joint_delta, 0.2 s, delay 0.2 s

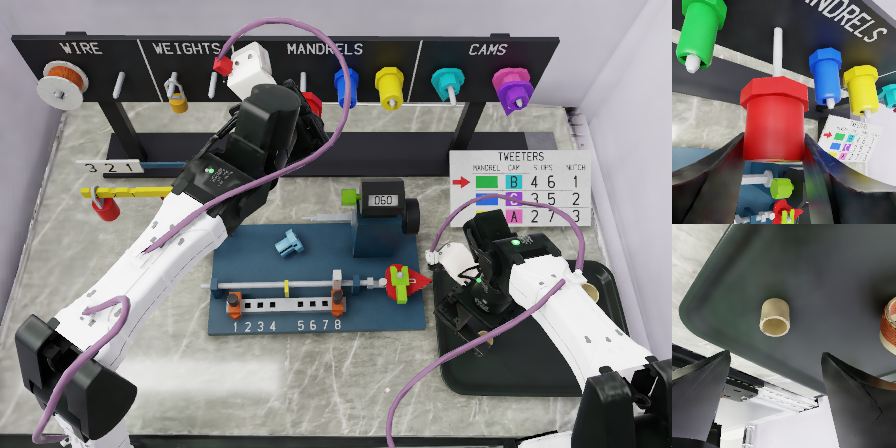R joints 11 88 59 -61 0 -33, 226 -283 77, 0 0 -100, 70 -71 0, 85. L joints -34 108 108 -28 -21 -44, 476 31 306, 89 -17 -43, 7 -86 50, 50. Camera -24 5 951, 46 -3 -89, -2 -100 3

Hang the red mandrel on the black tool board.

R500500500500500500501 L505517521499504503458
